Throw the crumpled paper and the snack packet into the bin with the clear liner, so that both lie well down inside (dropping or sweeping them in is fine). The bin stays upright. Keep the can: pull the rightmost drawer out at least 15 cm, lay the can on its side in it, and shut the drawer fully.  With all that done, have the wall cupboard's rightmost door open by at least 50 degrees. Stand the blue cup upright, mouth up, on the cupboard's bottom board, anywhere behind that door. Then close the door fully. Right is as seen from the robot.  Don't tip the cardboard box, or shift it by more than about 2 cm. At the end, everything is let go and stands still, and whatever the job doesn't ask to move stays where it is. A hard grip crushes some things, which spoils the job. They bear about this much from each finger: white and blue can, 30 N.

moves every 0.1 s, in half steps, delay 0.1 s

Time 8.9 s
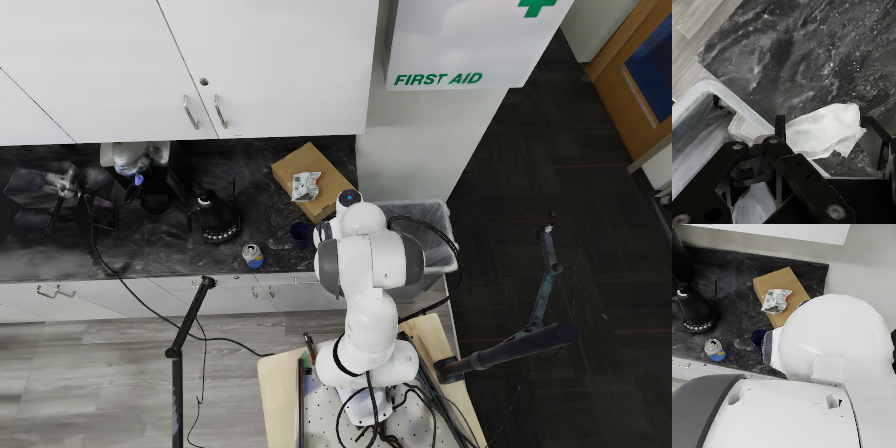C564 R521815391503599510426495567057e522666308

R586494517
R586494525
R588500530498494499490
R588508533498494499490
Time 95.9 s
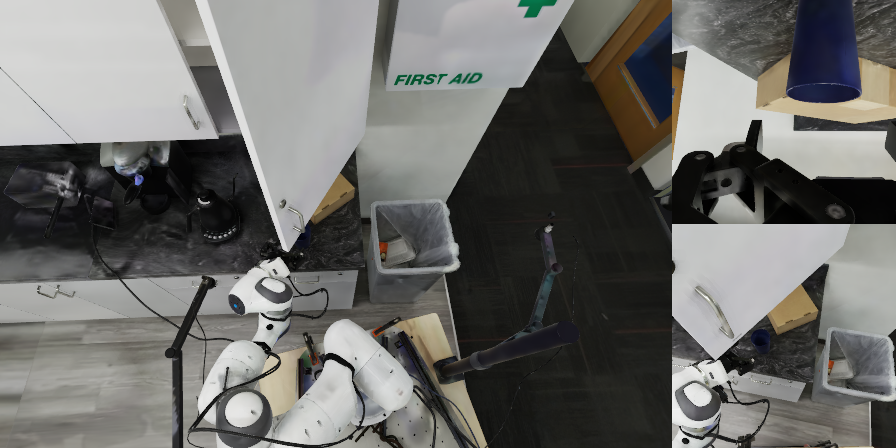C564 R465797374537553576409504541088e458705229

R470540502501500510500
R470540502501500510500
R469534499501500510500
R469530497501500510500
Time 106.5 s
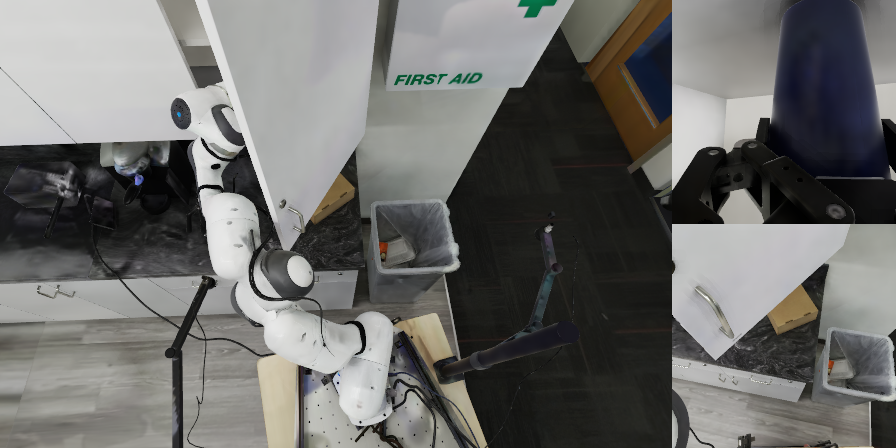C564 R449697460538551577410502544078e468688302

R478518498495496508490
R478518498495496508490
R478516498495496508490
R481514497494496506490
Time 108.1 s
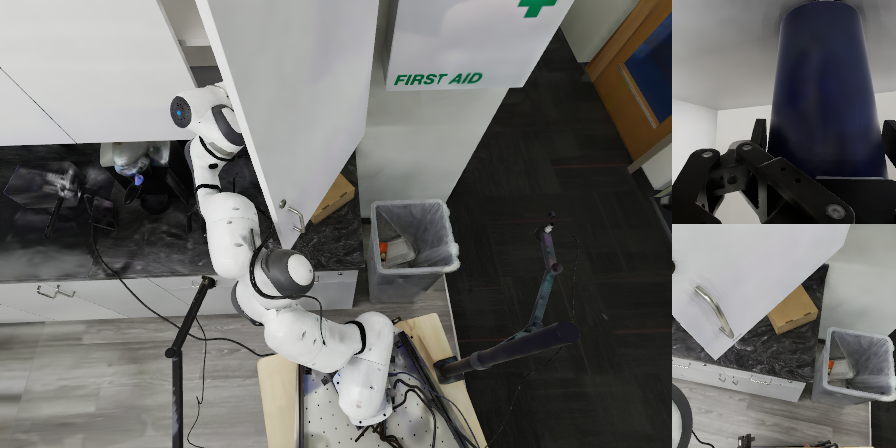C564 R446701460534555576409500541088e468688302

R507490500
R507486500
R507484500
R507486500
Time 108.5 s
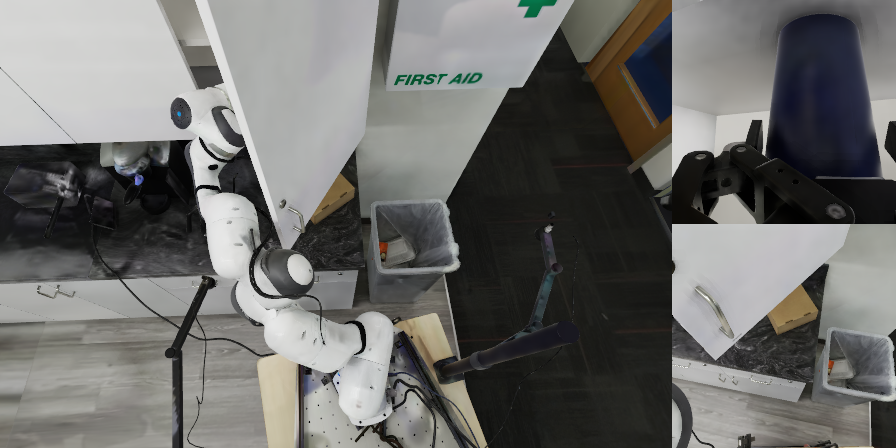C564 R446701460535555576409500542088e468689302

R504488498
R499492497
R497496498
R495494490
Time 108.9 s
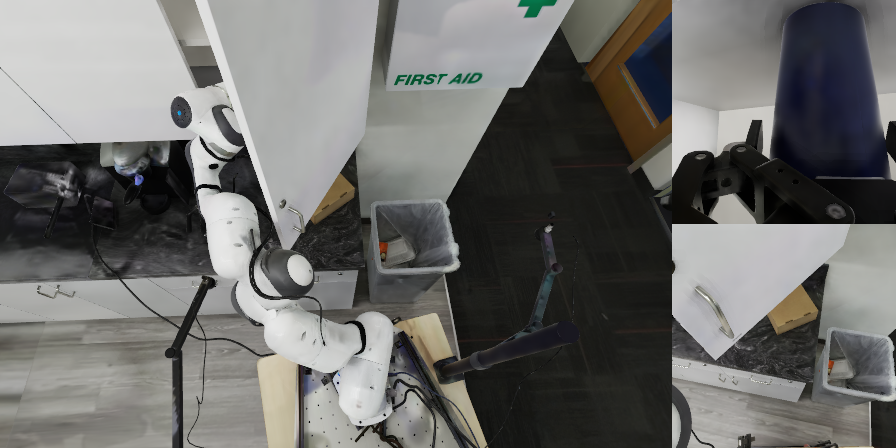C564 R446699460535555576409500542088e468688302

R492488483
R490484475
R489480469
R485474457
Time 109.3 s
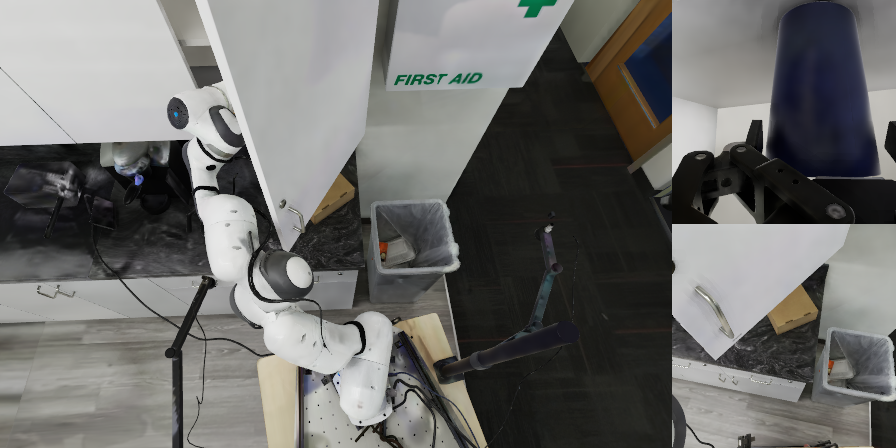C564 R444697458534554577409499541088e468687299

R484468447
R482466432498502499460
R483464420497502498460
R487478409497500498460
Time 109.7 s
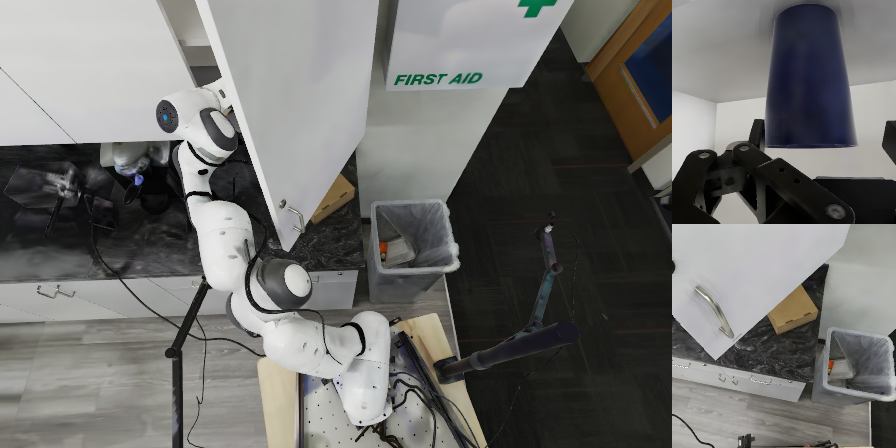C564 R440692450533554577408499540076e468684293

R494492401496498500460
R501508398496498500460
R504518398494496501460
R504522401494492501460
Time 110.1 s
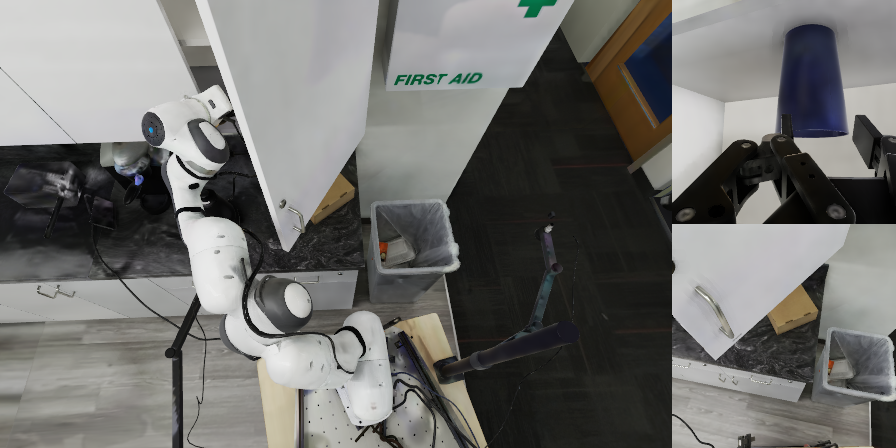C564 R438689435532556576408500539039e469678280

R503522402494490501461
R502522404496490502471
R499522405497490501479
R498520406499490502489
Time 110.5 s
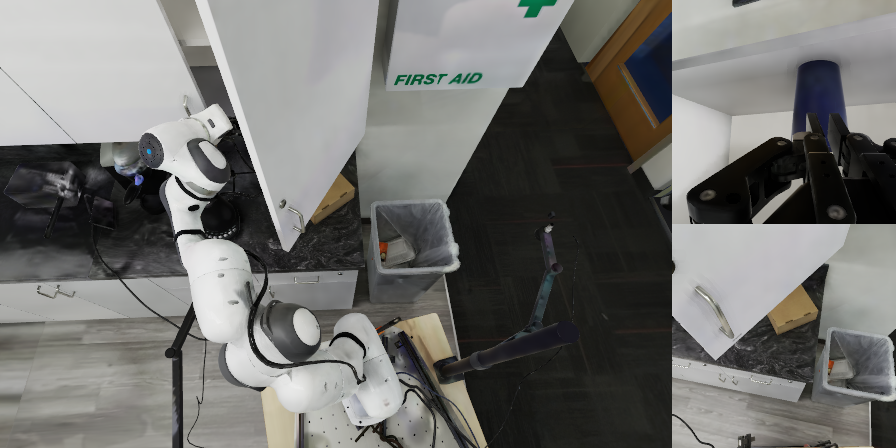C564 R438692420528559575406501534003e474672266

R497516408500490500500
R497512408500490500500
R496510410500490500500
R496506410501490498500
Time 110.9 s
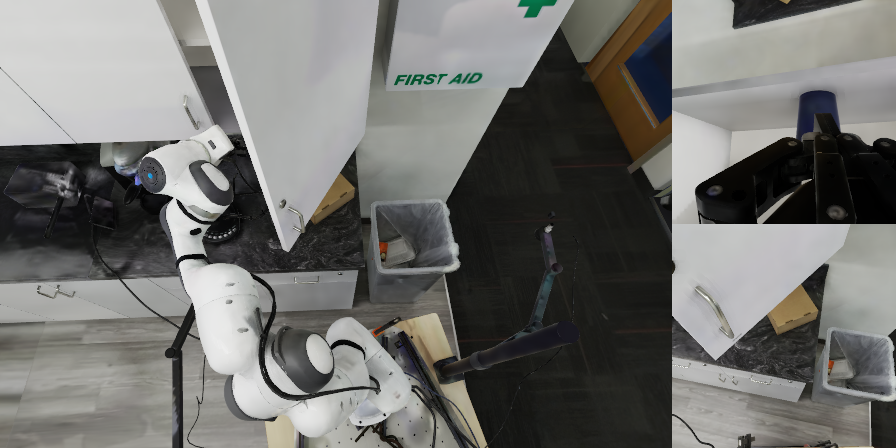C564 R437695405523563574404500529000e480669253

R499504409504490498500
R500500407504490498500
R501496406505490496500
R501494403505490496500
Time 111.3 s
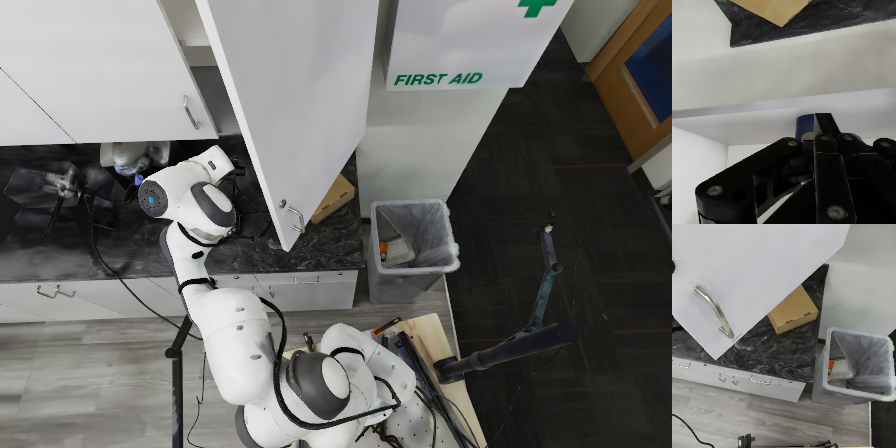C564 R436698391518565574403500524000e486669242

R502494401504490498500
R504494401504490498500
R505494399504492498500
R508494398504492498500
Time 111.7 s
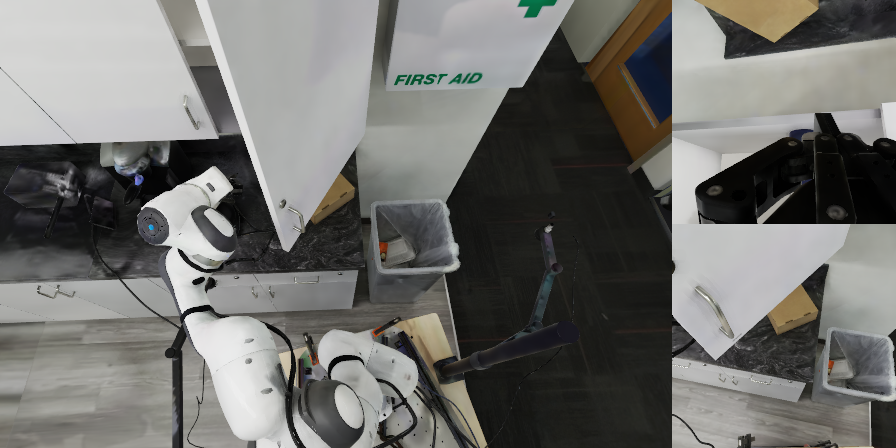C564 R434700378513567574402499518000e493670231

R508494396502492497500
R509494397502494497500
R508494396502494497500
R509494397502494497500
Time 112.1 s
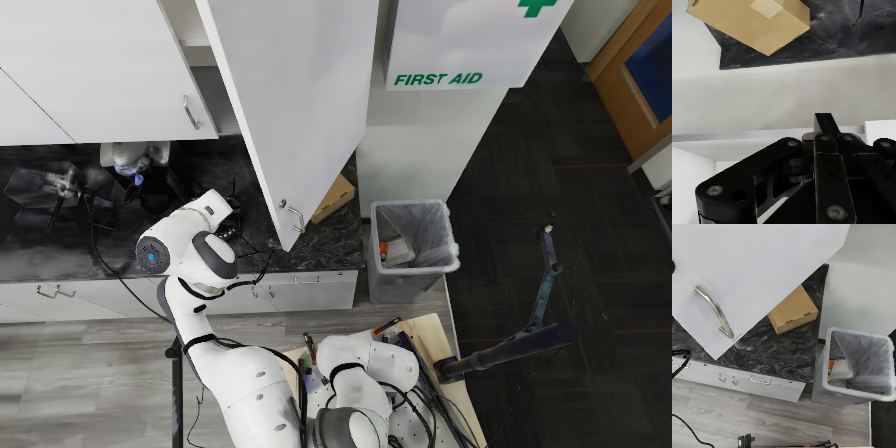C564 R433702363509568573401499513000e499674221

R510494395501492498500
R518496398501492498500
R524498396501492498500
R535500401501494498500
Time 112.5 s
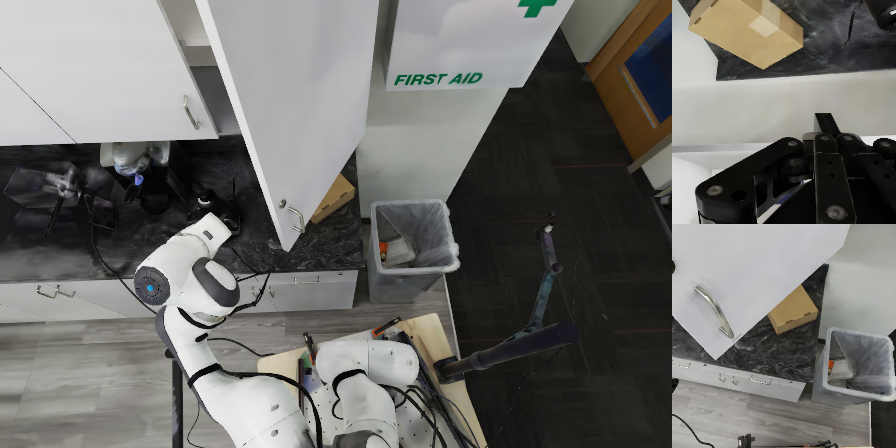C564 R433704349505570572400499509000e508678212

R546502403501494498500
R559506412
R571508419501496498500
R582510431e579572439
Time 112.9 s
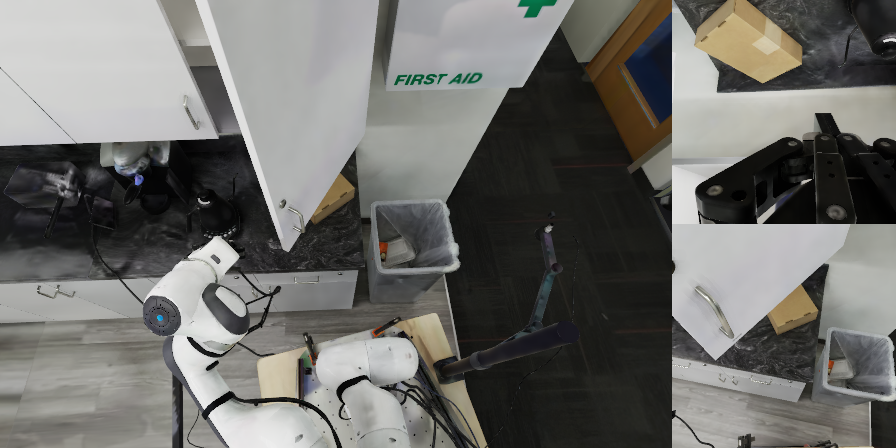C564 R439707336503572570400499505000e518684205

R588510440503498499500
R595512452502500501500
R600512459
R604512464
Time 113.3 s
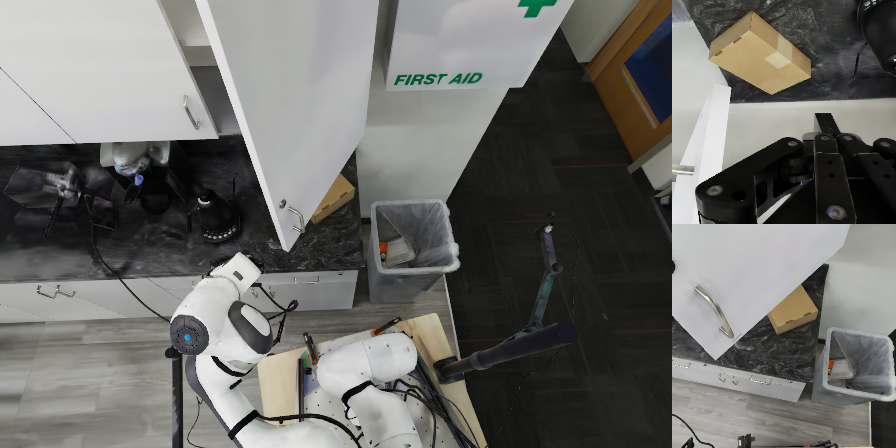C564 R452711328502574568400499505000e531692199

R603510469503502499500
R605510470
R607508474506504499500
R605506492506504499500
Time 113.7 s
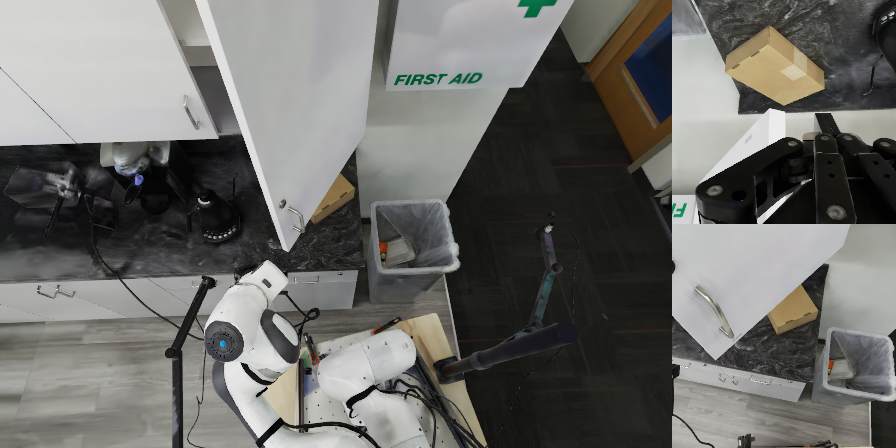C564 R464715325502575566400499505000e539700196

R606504506508504498500
R581496511509502497500
R566492526509502497500e520530494
R551486535509502497500e512508500
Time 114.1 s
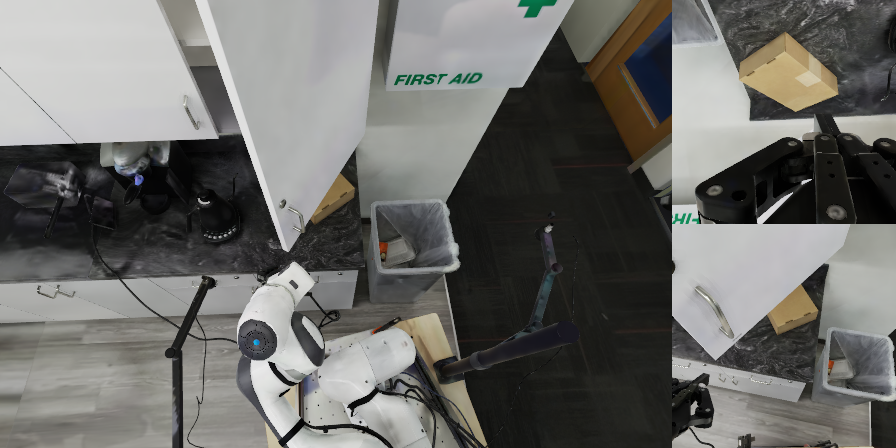C564 R476719327503576565400498506000e544707194

R544484543509502497500
R530482538508500498500
R521480537509500497500
R517478537509500497500
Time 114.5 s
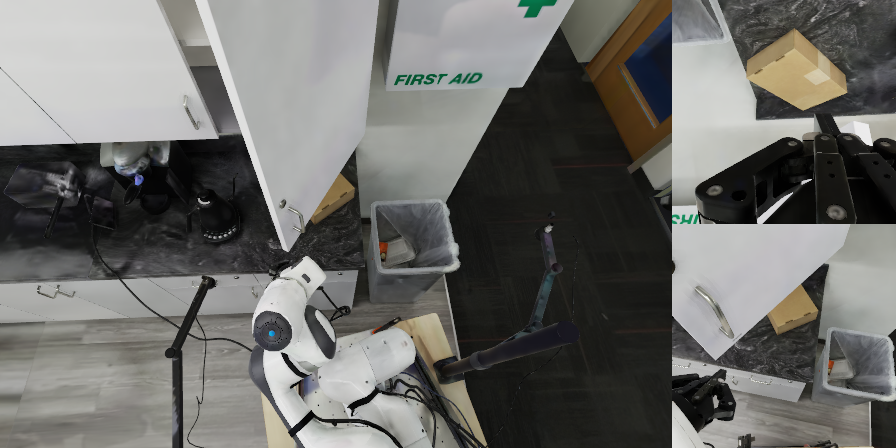C564 R480720330502576565400498506000e545707194

R517476537508502495500
R517476537508502495500
R518474538508502495500e484478506
R518472538509502497500e484478506
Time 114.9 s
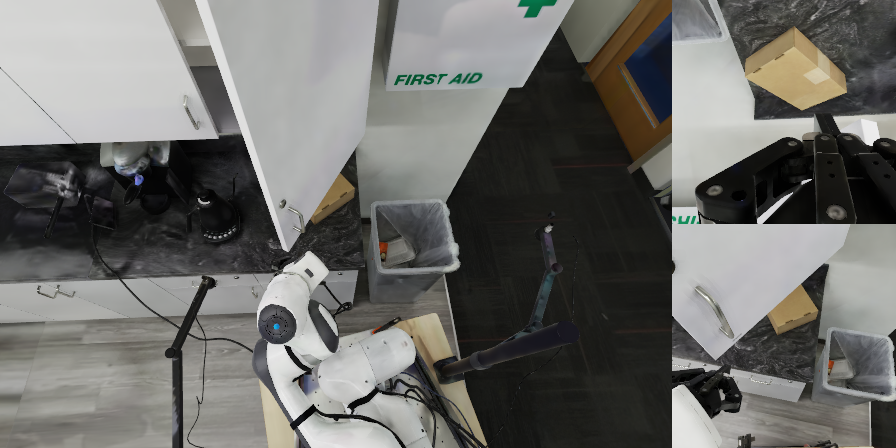C564 R481721333502576565400498505000e545704195

R518474535509502497500
R516474531509502497500
R514474526508504495500
R513472520508504495500
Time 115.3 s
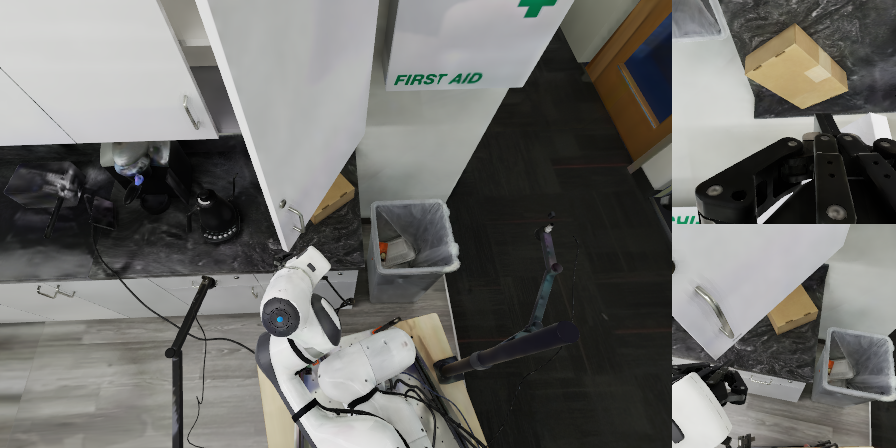C564 R482721336502576565400498505000e545702196

R511470519509504497500
R513468518509502497500
R513466518509502497500
R510472514508502495500
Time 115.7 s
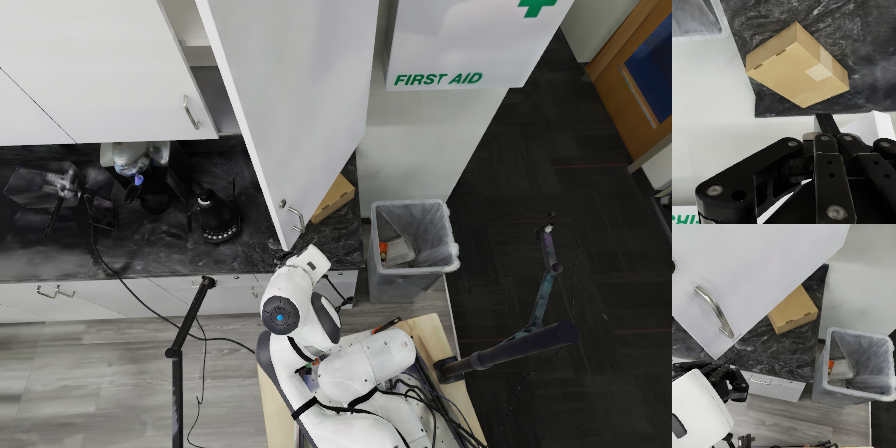C564 R482720337502575566400498506000e544701196

R507478507507502497500
R502486504
R500494500
hold
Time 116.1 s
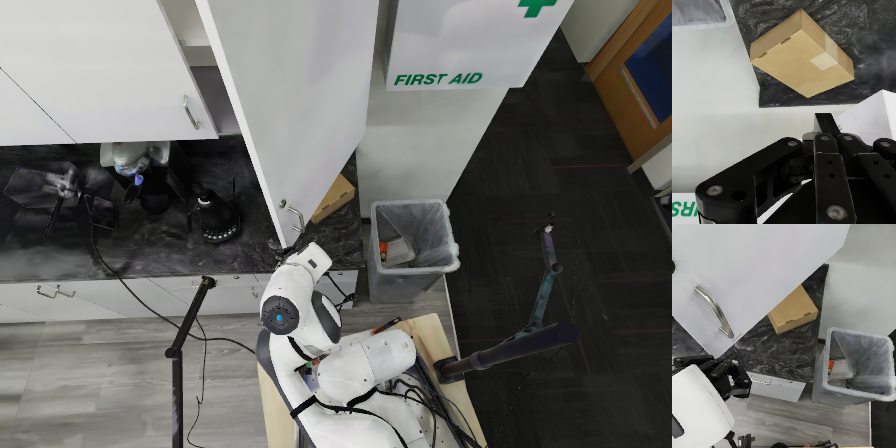C564 R483717339504573568400499506000e542701196

hold
hold
hold
hold
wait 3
